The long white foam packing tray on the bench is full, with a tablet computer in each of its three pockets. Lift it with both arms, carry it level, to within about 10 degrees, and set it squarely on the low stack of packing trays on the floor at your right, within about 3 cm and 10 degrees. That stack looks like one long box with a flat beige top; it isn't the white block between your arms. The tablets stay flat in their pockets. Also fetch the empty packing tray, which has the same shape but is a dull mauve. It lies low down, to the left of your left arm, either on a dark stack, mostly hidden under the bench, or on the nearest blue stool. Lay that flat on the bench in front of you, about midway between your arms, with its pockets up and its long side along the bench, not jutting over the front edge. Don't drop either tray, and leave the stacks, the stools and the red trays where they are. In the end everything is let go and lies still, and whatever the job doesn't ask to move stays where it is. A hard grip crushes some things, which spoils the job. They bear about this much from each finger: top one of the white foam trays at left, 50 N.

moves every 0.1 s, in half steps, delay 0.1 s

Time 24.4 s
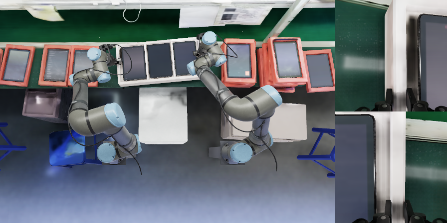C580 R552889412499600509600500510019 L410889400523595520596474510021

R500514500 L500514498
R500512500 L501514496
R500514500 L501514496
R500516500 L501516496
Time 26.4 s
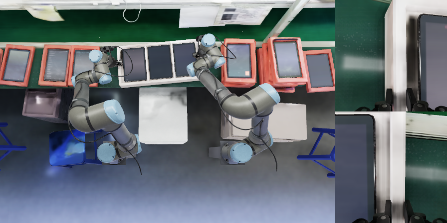C580 R552896412499600509600500510019 L410896400523595520596474510021

R500504500 L500506498498500500514
R500504500 L500506498498500500506
L500504498498500500506
L499506496
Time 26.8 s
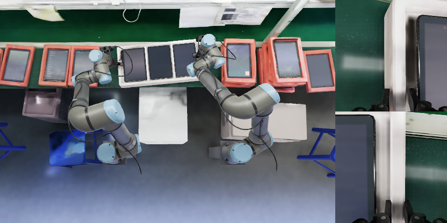C580 R552896412499600509600500510019 L410896400524595520596474510028

L499506496
L499504498
hold
hold
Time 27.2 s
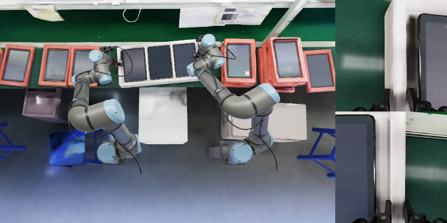C580 R552896412499600509600500510019 L410896399524595520596474510027

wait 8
L500500500493502502500
L500500500486504505500
L500500500482506506500
L500500498482504506500
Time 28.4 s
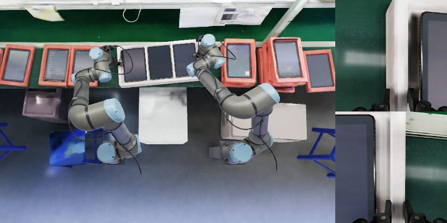C580 R552897412499600509600500510019 L410897399522596514597476510027

L500502500489502503500
hold
L502504500
hold
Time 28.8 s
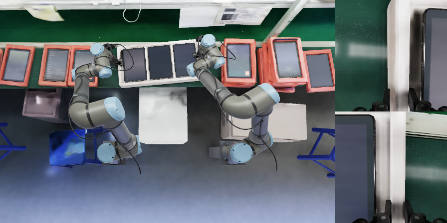C580 R552897412499600509600500510019 L410897399520598508597479510027

L502502500
L502504499
L502504499
L502504499
L502504499
L504504499
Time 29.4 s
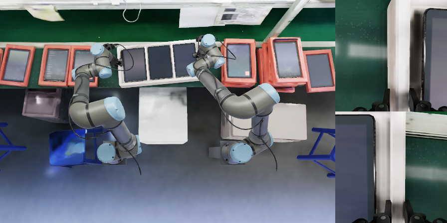C580 R552897412499600509600500510019 L410897399520598508597479510027

L502504499
L500500500
hold
L500498500
hold
L502498499
L504498501
L504498501
L504498501
L500498500500500500473
L500498500500500500473
L500498500500500500474
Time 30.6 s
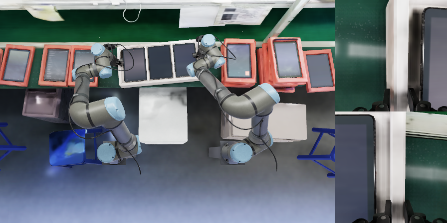C580 R552897412499600509600500510019 L410897399520598508597479510022

L500500500500500500479
L500500500500500500479
L500500500500500500479
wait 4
L500498500
hold
hold
R500498500
R500490500 L500490500
R500482500 L500482500
R500464500 L500464502
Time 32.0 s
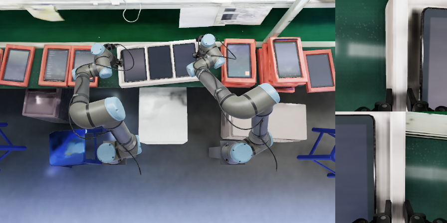C580 R552896412499600508600500510019 L410896399520598507597479510021

R500452500 L500454502
R500450500 L500448502
R500454500 L500454502
R500470500 L499470504
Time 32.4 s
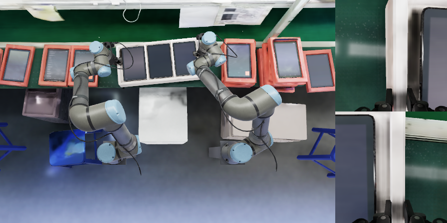C580 R552889412499600508600500510019 L410889399520598507597479510021

R500484500 L499486504
L500496502
hold
hold
hold
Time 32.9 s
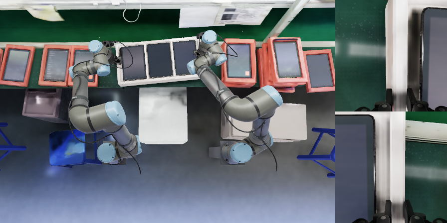C580 R552886412499600509600500510019 L410887399520598507597479510021

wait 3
R503502488 L502500492
R504502476 L503500480
R504502466 L505502472
R504500466 L503502470
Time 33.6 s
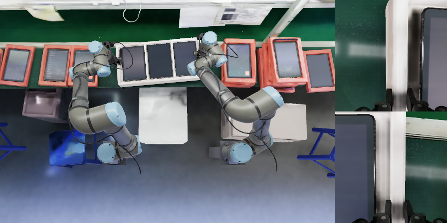C580 R553886409499600509600500510019 L411887396520598508597479510021

R504502466 L505502472
R504502474500502500490 L504502476
R504502474 L504502476
R505502472 L504502474500502500490
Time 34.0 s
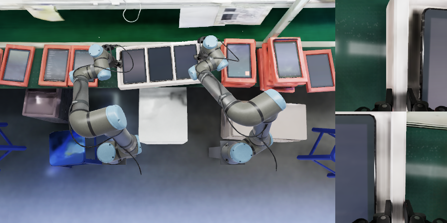C580 R553886404499600508600500509019 L411887393520598508597479510021

R504502466 L503502470
R504502468 L503502472
R504500468 L503502470
R506500468 L505502470
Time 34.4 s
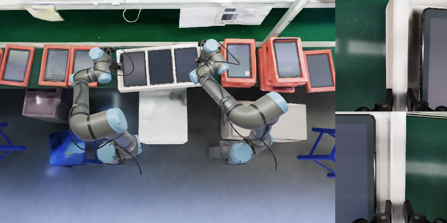C580 R554886398499600508600500509019 L412887388521598508597479509021

R506502468500502500490 L505502470
R504502468 L505502472500502500490
R502502476 L503502478
R504500476 L503502478
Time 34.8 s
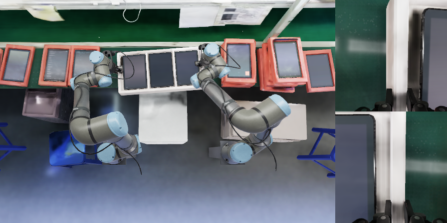C580 R555886392499600508600500508019 L413887382521598508597479508021

R504502474 L504502476
R504502468 L503502470
R504502468 L503502470
R504502468500502500490 L503502470500502500490
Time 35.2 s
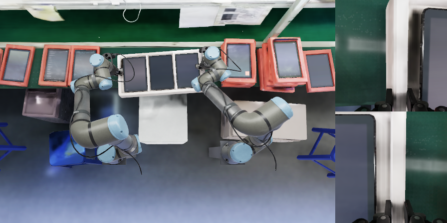C580 R556886387499600508600500508019 L413887378521598508597479508021

R504502466 L505502470
R504502466 L505502472
R506502468 L505502470
R503502478 L503502478
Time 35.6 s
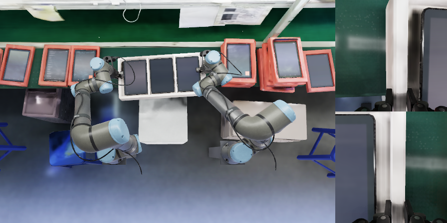C580 R557886381499600508600500507019 L414887373521598508597479507021

R504502476 L503502478
R502502474500502500490 L504502476
R504502466 L503504470498502500490
R504502468 L503502470
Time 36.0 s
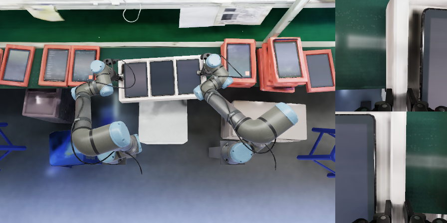C580 R557886376499600508600500506019 L415887369521598508597479507021

R504502466 L505504470
R506502468 L505502470
R504502468 L505504470
R504502468500502500490 L503502470
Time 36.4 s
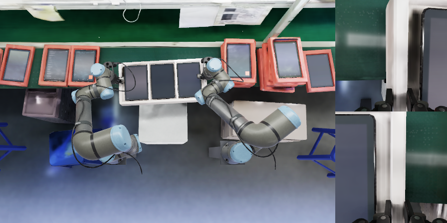C580 R558886371499600508600500506019 L416887364521598507597479506021

R502502476 L503502478
R504502476 L503502478500502500490
R504502474 L504504474
R504502466 L504504468
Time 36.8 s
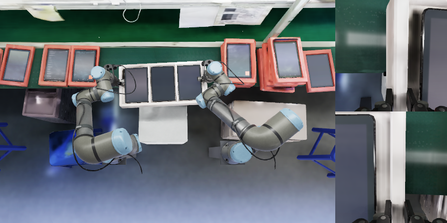C580 R558886366499600508600500505019 L416887360521598507598479506021

R504502468 L503502470
R504502468 L505502470
R506502468500502500490 L505502470
R504502468 L505504470500502502490
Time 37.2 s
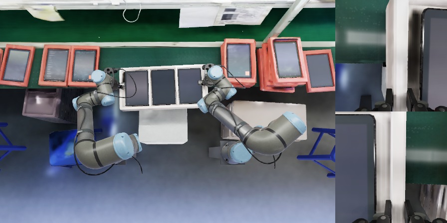C580 R559886360499600508600500505019 L417887355521598507598479505021

R504502466 L503504470
R504502476 L504504476
R504502476 L504502476
R504502474 L504502474
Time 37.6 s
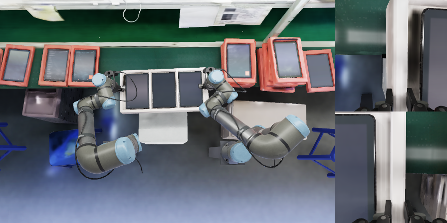C580 R560886355499600508600500504019 L418887351520598507598480505021

R504502466 L504504468
R504502468500502498490 L505504470498502500490
R504502468 L505504470
R504502466 L505502470
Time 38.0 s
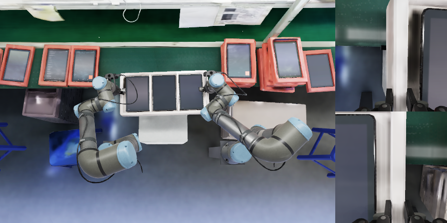C580 R561886349500600509600500504019 L418887346520598507598480504021

R504502466 L506502468
R504502466 L506504468
R504502476 L504504476
R504502476 L504504476
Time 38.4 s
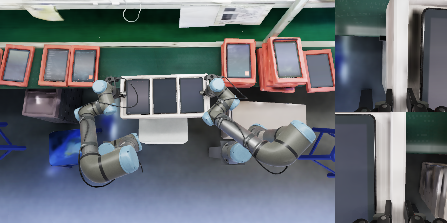C580 R561886343500600509600500503019 L419887341520598507598480504021

R502502474500502500490 L504502476
R504504466 L506502468498502500490
R504504466 L505504470
R504504466 L506504468
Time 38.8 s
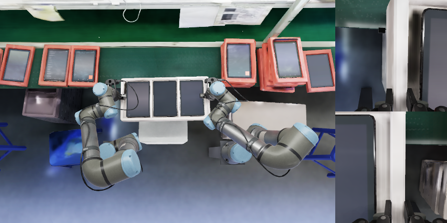C580 R562886339500600509600500503019 L419887337520598507598480503021

R504502466 L506504468
R504502466 L506502468
R504502466500502500490 L506504468500502500490
R504502476 L503504478
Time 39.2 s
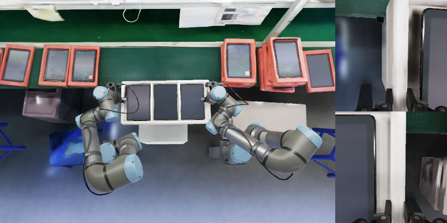C580 R563886332500600509600500502019 L420888331520598506598480503021

R506504477 L508504477
R508504475 L510504476
R512506468 L512506470
R512504470 L512506470
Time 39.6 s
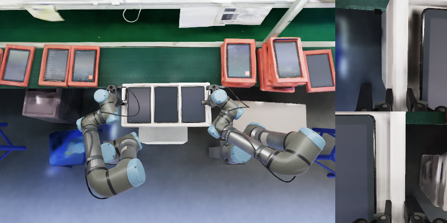C580 R564887328500600509600500501019 L421888327520598507598480502021

R512506470 L511506472
R510506468 L511506472499502498490
R510506468500502500490 L511508472
R512506468 L514506470
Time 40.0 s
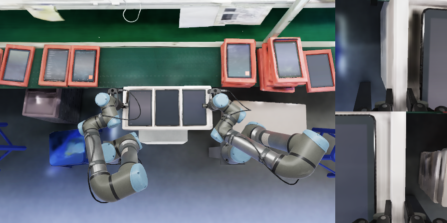C580 R566887322500600509600500501019 L423889323521598506598479502021

R510504478 L510504478
R515506483 L515506483
R520510484 L520512484
R527514482 L527514482
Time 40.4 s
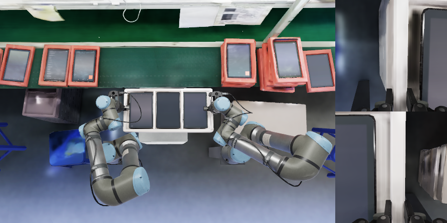C580 R568888318500600509600500501019 L425889319521598506598479501021

R525514482 L527514482
R525512482 L527512482
R526512480 L527512482500502500490
R526512480 L527512482
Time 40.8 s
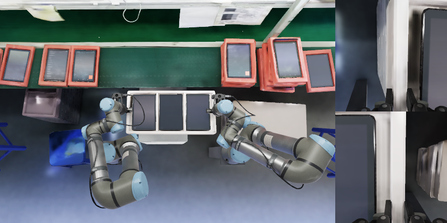C580 R572890315500600509600500501019 L430891316521598506598479501021

R526512480 L527512482
R517510488498502500490 L518510486
R518510494 L520510493
R523512498 L524512496
